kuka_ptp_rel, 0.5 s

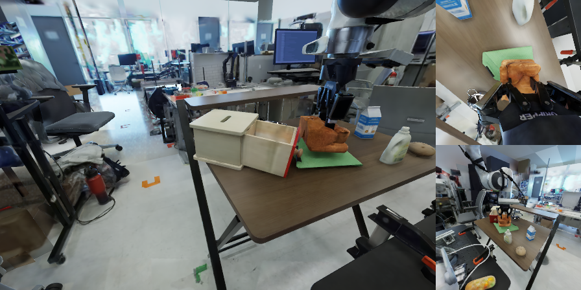R joints 0 28 2 -120 1 148 -58, 573 31 91, -3 2 -100, -86 50 4, 51. Camera 244 441 268, 85 -27 -45, -32 -95 -4

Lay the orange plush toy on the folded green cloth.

PTP_REL {A1 0.08, A2 1.77, A3 -0.11, A4 0.40, A5 -0.03, A6 1.39, A7 -0.01}
GRIP(10.6)
